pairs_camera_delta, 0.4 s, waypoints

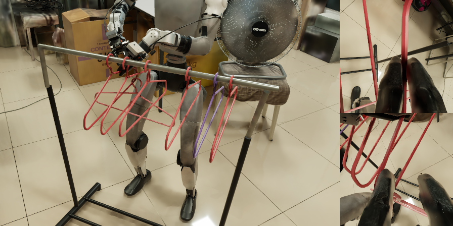R -187 -202 1177, 26 86 -44, -95 31 6, 26. L -177 -150 1078, -71 71 6, -70 -71 5, 6. Camera 1317, 5 -83 -55

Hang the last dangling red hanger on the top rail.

R: position x=-3 y=+17 z=+16 rotation rx=-3.2 ry=-19.0 rz=+2.2 grip=+1 | L: position x=+1 y=+0 z=+0 rotation rx=+0.2 ry=-0.2 rz=-0.3 grip=-6
